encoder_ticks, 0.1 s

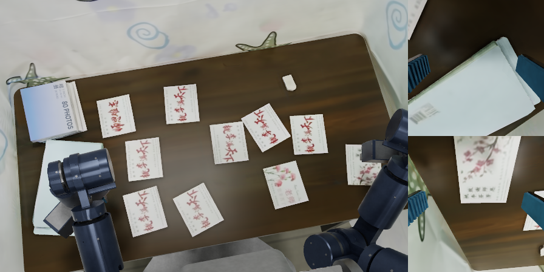R joints 125 -118 106 113 -43 -124 -19, 307 -457 94, 18 -4 -98, 22 97 0, 92. L joints -96 -118 -84 109 -148 118 143, 304 267 67, -5 3 -100, -67 74 6, 81. Camera 82 31 1211, 31 -6 -95, -18 -98 0
3472,705,3251,3336,1560,634,1836,92,960,707,1092,3285,363,3389,3675,81

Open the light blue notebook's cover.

3469,702,3247,3336,1561,634,1832,91,960,710,1093,3285,361,3390,3675,80
